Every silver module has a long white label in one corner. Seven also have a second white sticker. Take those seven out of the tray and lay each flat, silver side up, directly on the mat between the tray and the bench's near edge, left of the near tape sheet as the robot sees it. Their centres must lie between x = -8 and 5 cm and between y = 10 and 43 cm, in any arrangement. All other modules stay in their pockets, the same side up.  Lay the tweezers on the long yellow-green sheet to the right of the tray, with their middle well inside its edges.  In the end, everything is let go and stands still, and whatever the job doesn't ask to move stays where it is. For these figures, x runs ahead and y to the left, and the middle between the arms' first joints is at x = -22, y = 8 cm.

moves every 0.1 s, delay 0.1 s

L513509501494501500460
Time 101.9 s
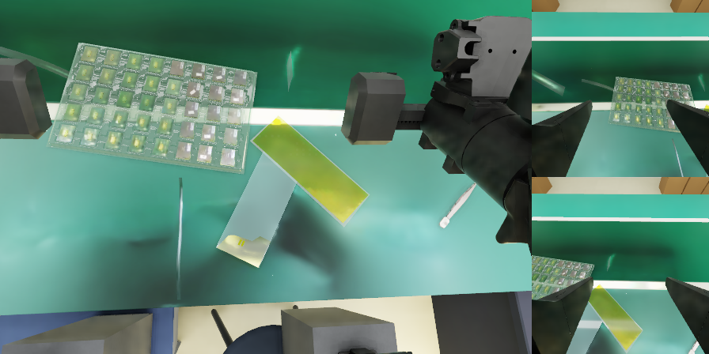C573 R555578305496564577600501504085 L442580301498566575600500503087

L526519502489502501460
L543531503482503501463
L552538505478503501485
L555542504476503501505
L554543504476503501500
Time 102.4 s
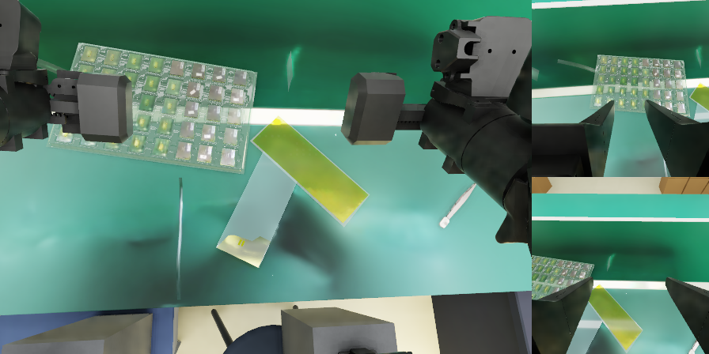C573 R555578305496564576600501504085 L461593302499584555600502498035

L553544504476504501500
L552546504476504502500
L549550503476504501500
L547552503476504501500
L537552503480503501500
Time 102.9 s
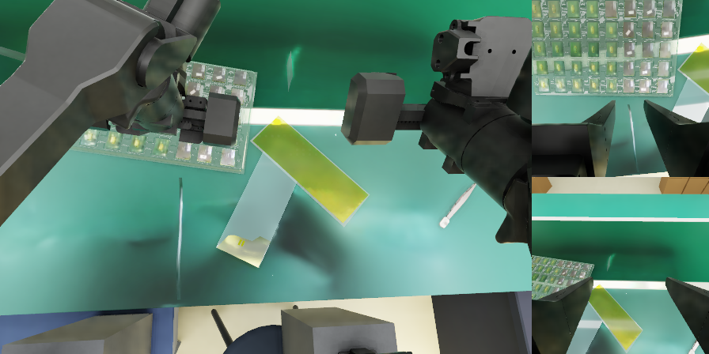C573 R555578305496564576600501504085 L486617303498599516599504490033

L528550502484502501500
L516539501492501500500
L508528501
L502513501
L500505500
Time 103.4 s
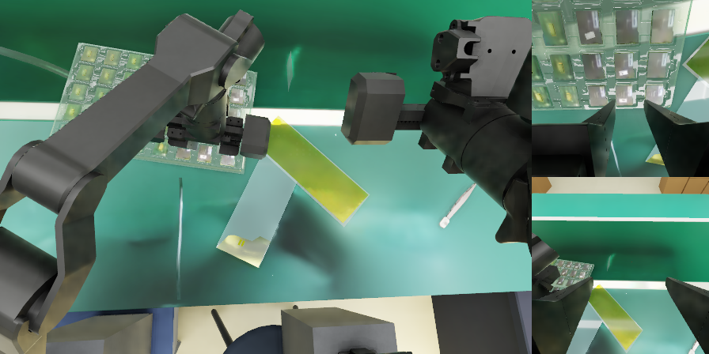C573 R555578305496564576600501504085 L497637303498600498599502487033

hold
hold
hold
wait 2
L499503501
L497507502
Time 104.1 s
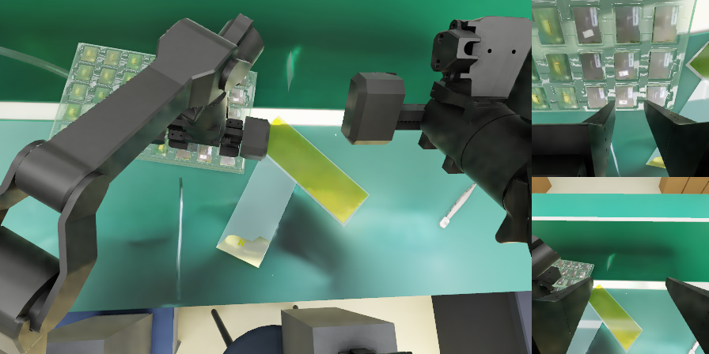C573 R555578305496564576600501504085 L496637303498600498599502487033

L497510501
L497511500
L499509500
L499506500
L499503500500499500485
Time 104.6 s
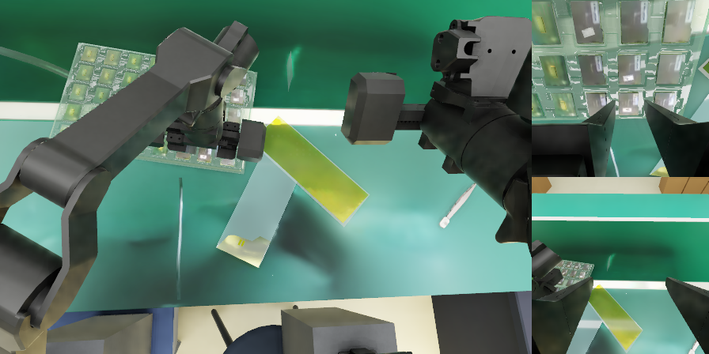C573 R555578305496564576600501504085 L495642303498600498599502487033

L500501500500499500485
L499501500499500501494
hold
hold
hold
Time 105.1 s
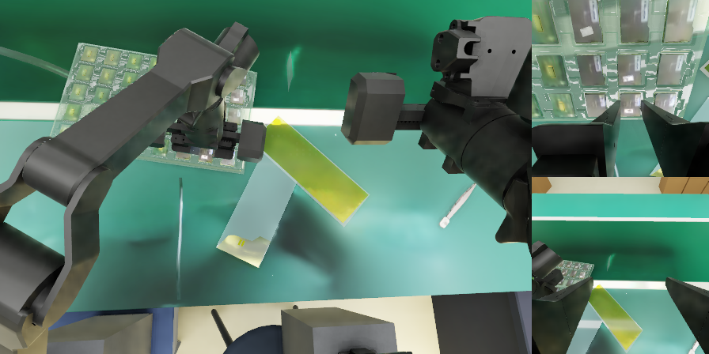C573 R555578305496564576600501504085 L495642303498600497599502488022

L500491500500500500507
L500481500
L500484500
L500493499
hold
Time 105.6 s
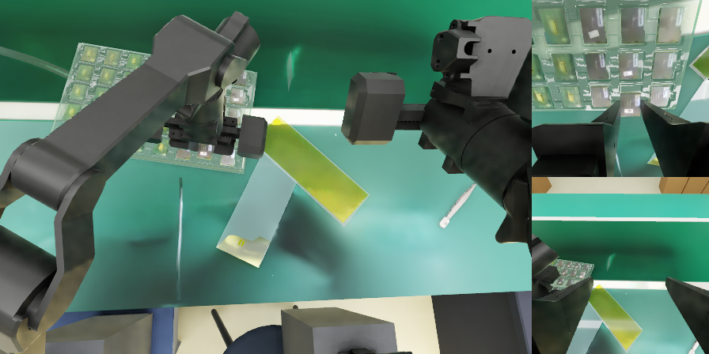C573 R555578305496564576600501504085 L495637303497600497599502488022

hold
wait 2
L498499486
L495498472
L491499453
L489499443
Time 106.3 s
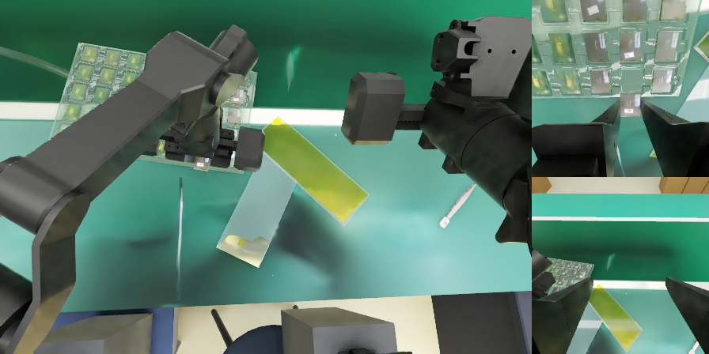C573 R555578305496564576600501504085 L494636296497600497599502487022

L489500439
L488501439
L489505442
L489509445
L493516466
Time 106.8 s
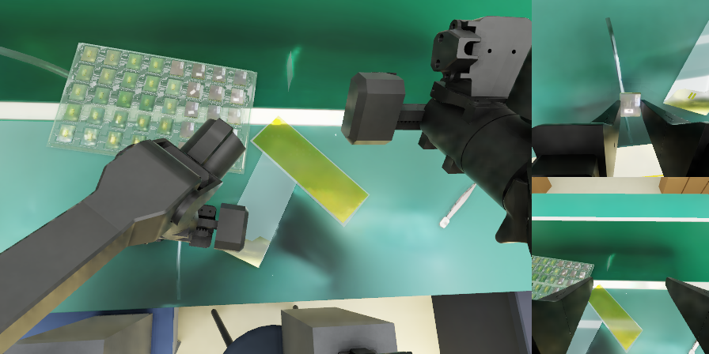C573 R555578305496564576600501504085 L488636266497600498599503487022

L497521484
L500515496
L499508499
L500502500
hold
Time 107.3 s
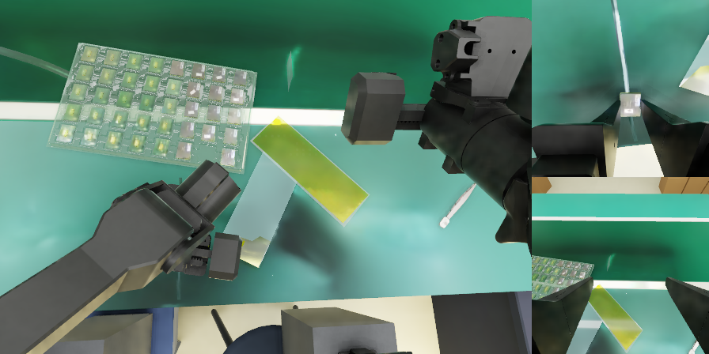C573 R555578305496564576600501504085 L486642260497600498599502488022

hold
hold
hold
L500500500500499500514
L500501500500499500513
